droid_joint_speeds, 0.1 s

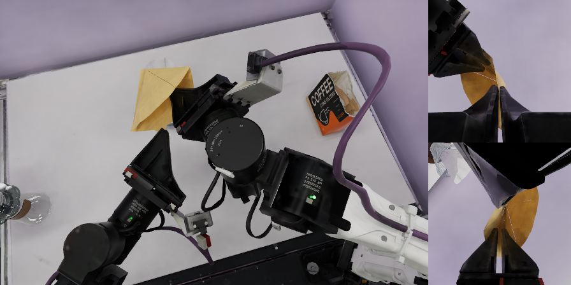R joints 50 87 90 -18 39 59, 359 -4 395, 97 17 -17, 2 66 75, 5. L joints -44 66 43 27 7 100, 306 38 356, 64 -76 8, 20 6 -98, 1. Camera 138 -3 781, 31 -8 -95, -25 -97 0

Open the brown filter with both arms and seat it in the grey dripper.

[0.00, -0.02, -0.02, 0.00, 0.00, 0.00, 0.95, 0.00, 0.00, 0.00, 0.00, 0.00, 0.00, 1.00]
